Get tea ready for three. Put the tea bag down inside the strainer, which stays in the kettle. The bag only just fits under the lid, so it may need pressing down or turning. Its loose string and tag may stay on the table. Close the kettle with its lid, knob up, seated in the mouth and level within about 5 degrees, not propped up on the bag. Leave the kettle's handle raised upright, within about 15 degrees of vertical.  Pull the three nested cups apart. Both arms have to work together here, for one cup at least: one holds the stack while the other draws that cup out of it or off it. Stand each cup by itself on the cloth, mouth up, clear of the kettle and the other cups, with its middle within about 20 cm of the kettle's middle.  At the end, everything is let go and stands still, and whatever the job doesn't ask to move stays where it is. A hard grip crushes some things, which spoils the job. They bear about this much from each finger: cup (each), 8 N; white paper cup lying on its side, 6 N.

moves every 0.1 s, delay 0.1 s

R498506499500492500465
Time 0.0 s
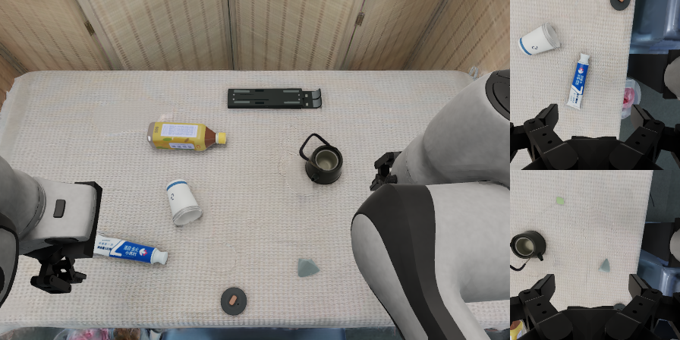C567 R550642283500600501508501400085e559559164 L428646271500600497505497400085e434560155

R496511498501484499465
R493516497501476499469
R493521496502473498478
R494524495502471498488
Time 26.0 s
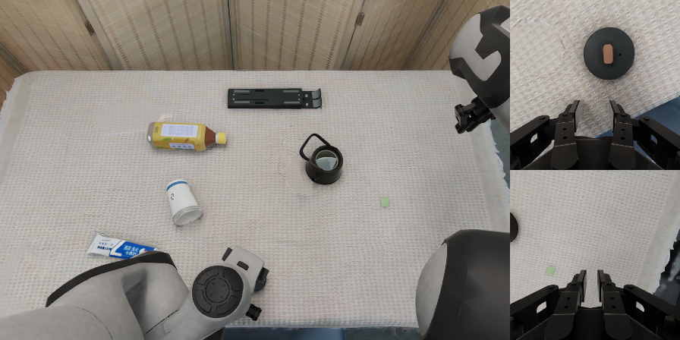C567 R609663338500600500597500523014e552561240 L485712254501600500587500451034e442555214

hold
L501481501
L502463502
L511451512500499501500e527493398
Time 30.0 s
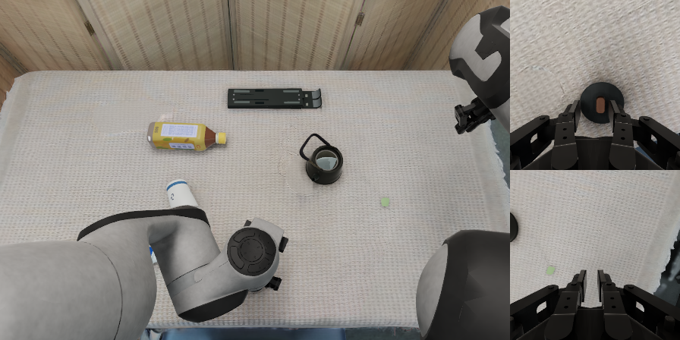C567 R609663338500600500597500523014e552561240 L494711267498600500591502458034e438559226

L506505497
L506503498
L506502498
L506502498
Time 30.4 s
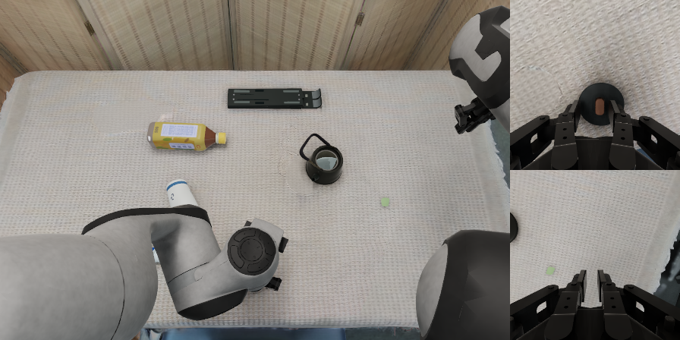C567 R609663338500600500597500523014e552561240 L495712267499600500591501458034e438560228

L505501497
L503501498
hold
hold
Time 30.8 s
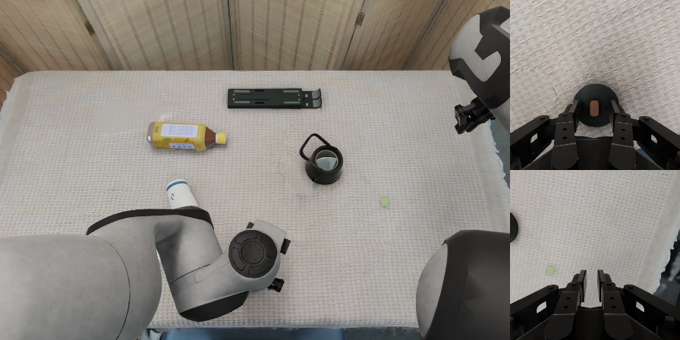C567 R609663338500600500597500523014e552561240 L496712267500600500591500458034e439560228

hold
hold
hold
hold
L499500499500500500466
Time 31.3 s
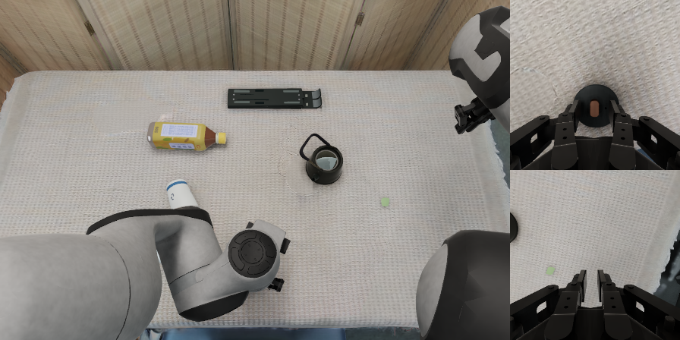C567 R609663338500600500597500523014e552561240 L496712267500600500591500458034e439560228

L499499499500500500466
L499499499500500500469
L499499499500500500478
L499499499500500500487
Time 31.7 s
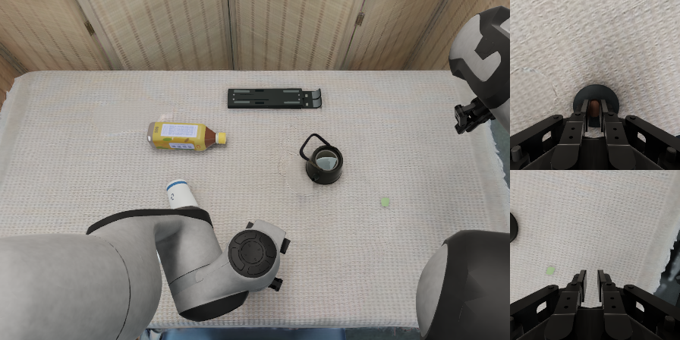C567 R609663338500600500597500523014e552561240 L496712267500600500591500458012e439560228

L499500499500500500490
L499500499500500500490
L502478503500500500490
L505457507
L507453516501509501490
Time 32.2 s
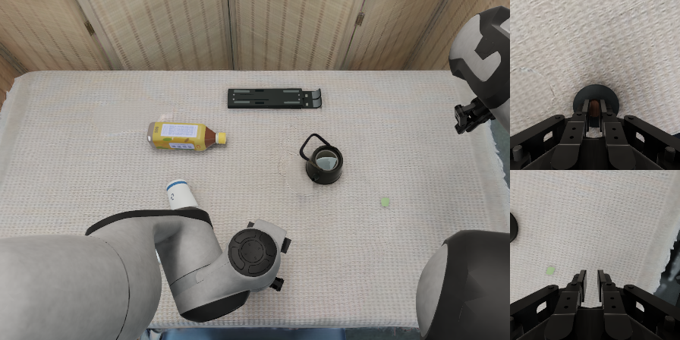C567 R609663338500600500597500523014e552561240 L498710267502600499591497459011e439559227

L502457524504518503490
L505469531506524504490
L512477534504527503490
L519482537503528501490
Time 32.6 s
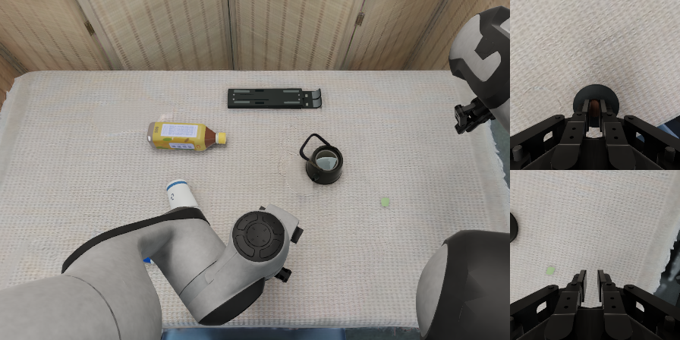C567 R609663338500600500597500523014e552561240 L501699273503600502584499446011e440555217

L523486539502529500490
L525489540500529500490
L527491539499529500490
L530492538499529500490
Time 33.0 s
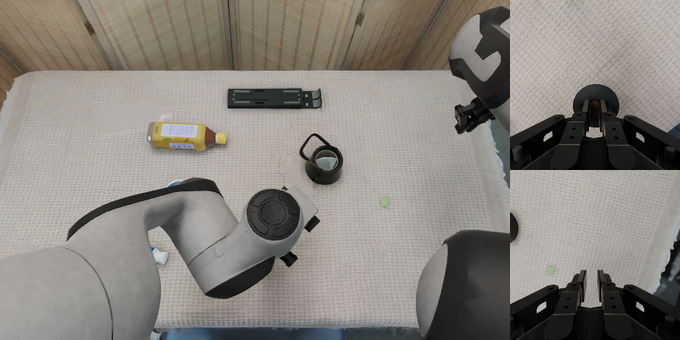C567 R609663338500600500597500523014e552561240 L506694284503600507567503426011e438557221

L531493539500529500490
L531493539500529501490
L530493540501529501490
L530493540501529502490
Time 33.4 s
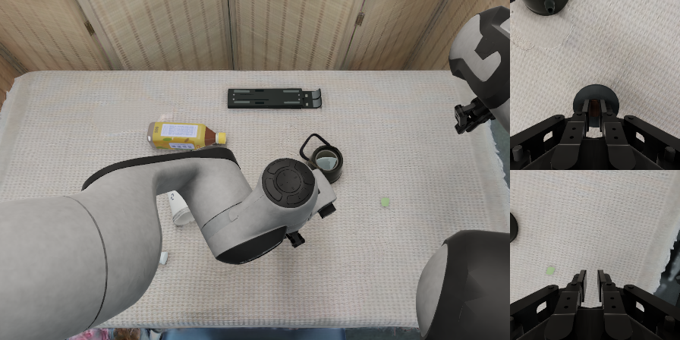C567 R609663338500600500597500523014e552561240 L513691295506599509544505411011e435561231

L530493541502529502490
L530494542502529502490
L531494542502529502490
L530494543502529502490e508527534
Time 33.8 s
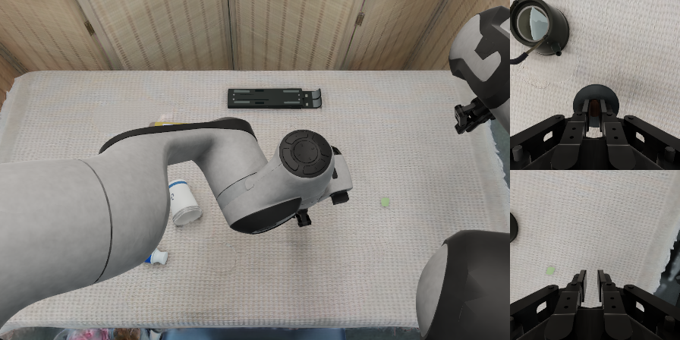C567 R609663338500600500597500523014e552561240 L521688306508599511518510402011e434566239

L530494543503529503490e510528532
L530494543503529503490
L530494543504529503490
L531494543504529503490
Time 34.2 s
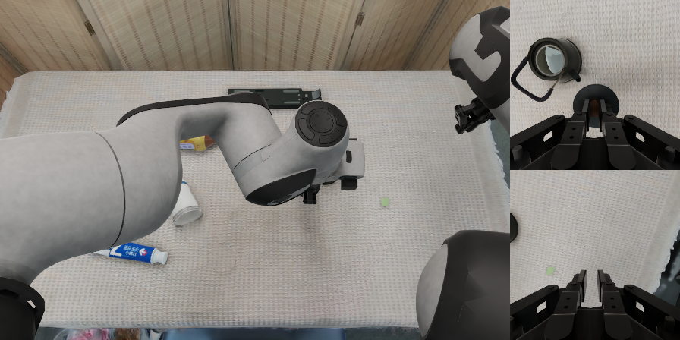C567 R609663338500600500597500523014e552561240 L528685317510599513491514401011e436572246

L530494544504529504490
L530495544504529504490
L530496543504528504490
L523499534503521503490
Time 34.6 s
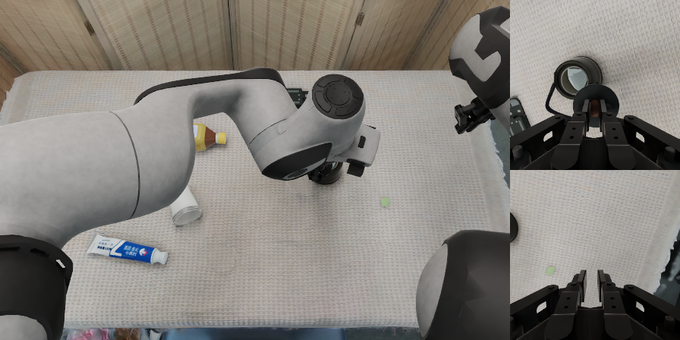C567 R609663338500600500597500523014e552561240 L535682328512598516465519408011e438579253

L520505530502519503490
L517510527503518503490
L514510523502516504490
L511513518501511503490
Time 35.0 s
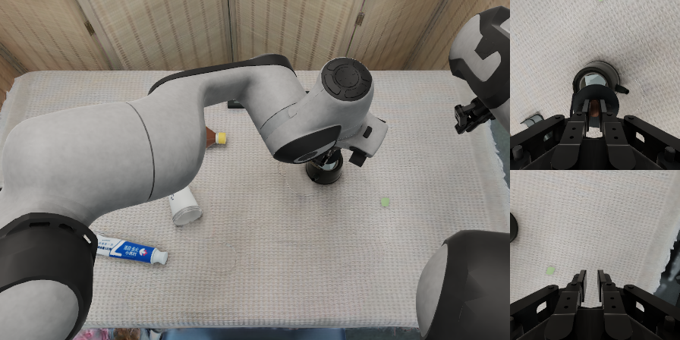C567 R609663338500600500597500523014e552561240 L540682335514598517449521417011e440585257

L508514514501507503490
L506513511501505503490e513513506
L505512509501504503490
L505510509501503502490
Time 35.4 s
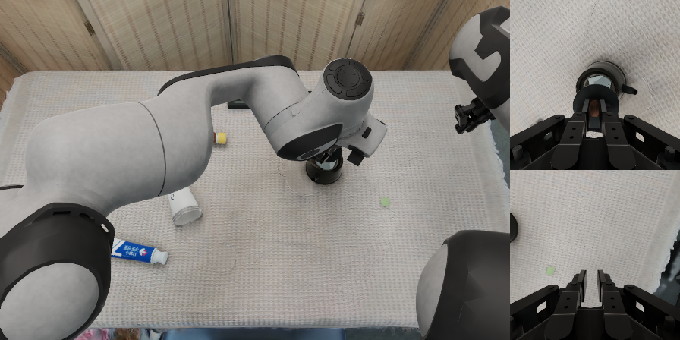C567 R609663338500600500597500523014e552561240 L541686337513598516444521420011e442589260

L506509509501503501490
L506508509
L506507510
L505505509
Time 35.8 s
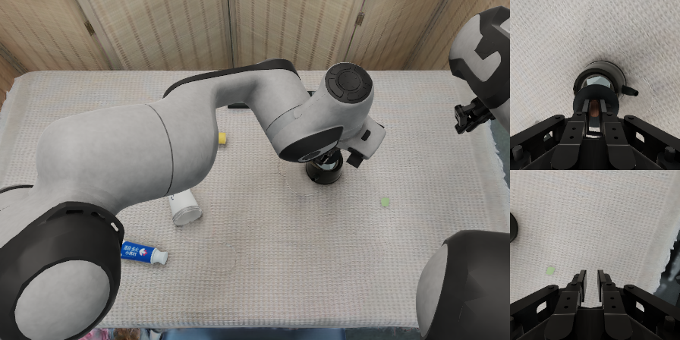C567 R609663338500600500597500523014e552561240 L541689337513598516443520420011e443590260

L505503509
L505501508
L505500508
L505500508
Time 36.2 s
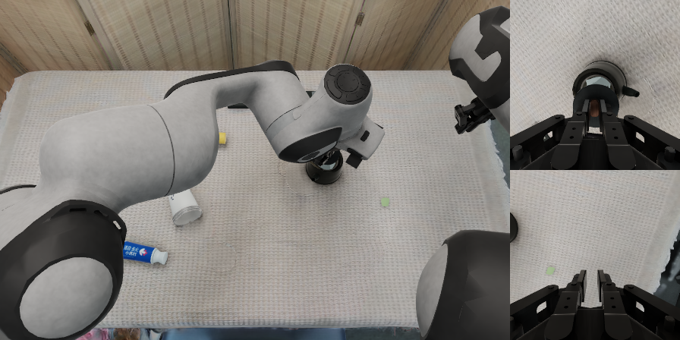C567 R609663338500600500597500523014e552561240 L541690338513598516443520420011e443591261

L505500508
L505500507
L503500505
L501501503
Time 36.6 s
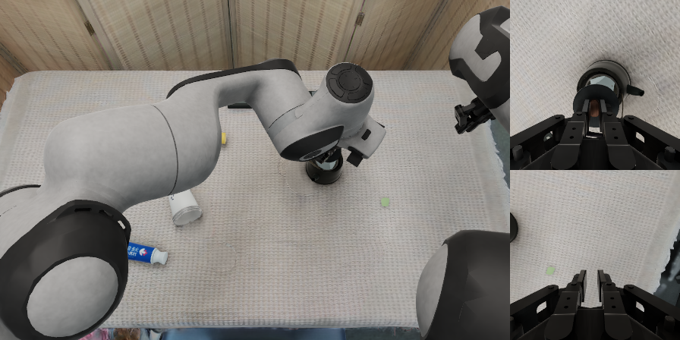C567 R609663338500600500597500523014e552561240 L542690339513598517442521422011e444592261

hold
hold
hold
L499499498
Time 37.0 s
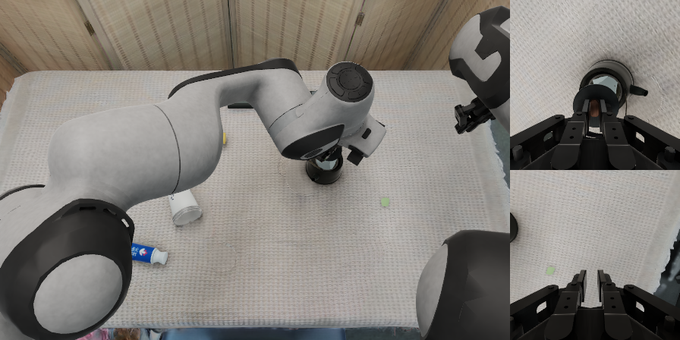C567 R609663338500600500597500523014e552561240 L543690340513598517441521422011e445593262

L499499498
L499499498
L499499498
L499499499
L499498499
L500503499
L502507499
L503512499
L504516499
L505519500
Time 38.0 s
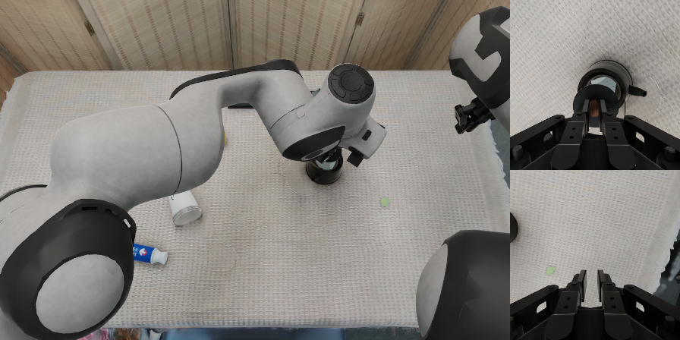C567 R609663338500600500597500523014e552561240 L543692340512598517440521422011e445593262

L506519501
L506517502
L506515503500498498490
L505512504500497498490
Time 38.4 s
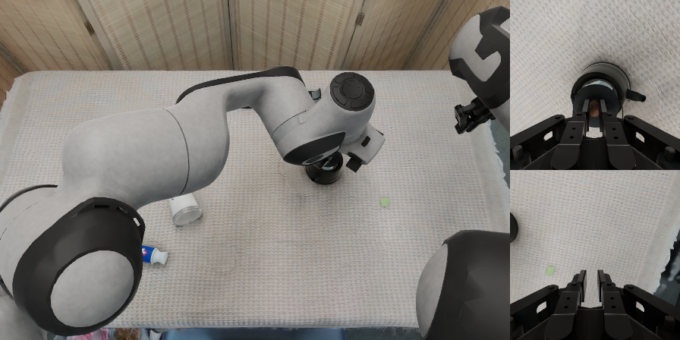C567 R609663338500600500597500523014e552561240 L543696339511598515439519423011e446595263

L505511504501497497490
L504509504501497497490
L504508503501497497490
L504507503501497497490
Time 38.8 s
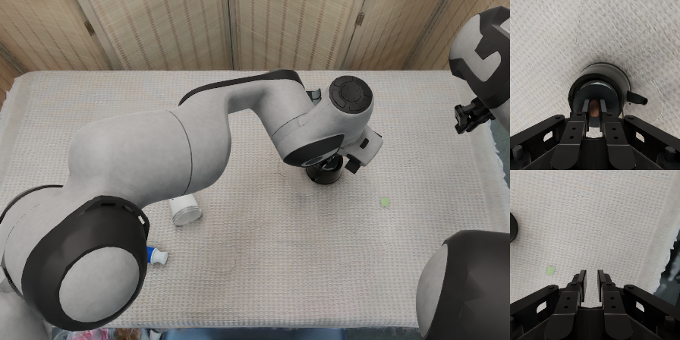C567 R609663338500600500597500523014e552561240 L543699339511598515439518423011e447597263

L505507503501498497490
L504506502501498497490
L504506501501498497490
L503505500501497498490
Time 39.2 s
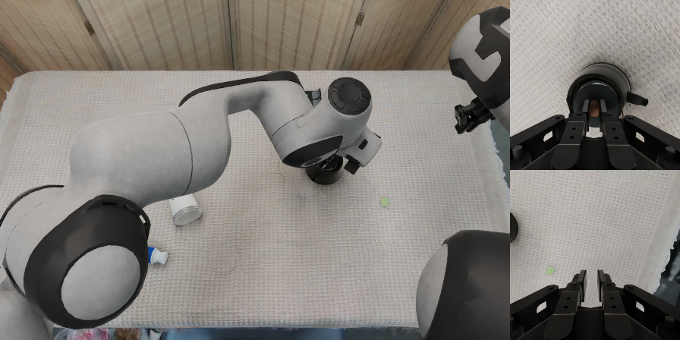C567 R609663338500600500597500523014e552561240 L543700339511598515439518423011e447597264

L502505500501497498490
L502504499501497498490
L501504499501497498490
L500504498501498498490
